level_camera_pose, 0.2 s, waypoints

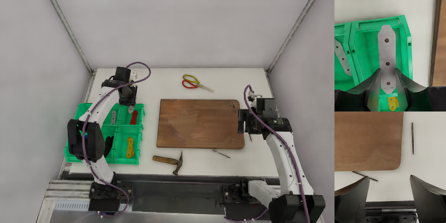R 331 799 393, 3 83 55, 100 0 -4, 70. L -208 833 558, 8 89 45, 99 -3 -13, 24. Camera 975, -3 85 52, 100 3 0
R583700348503583555600500496070 L448708390508589545599497487024

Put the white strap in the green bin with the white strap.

L437704386506590544599499488000
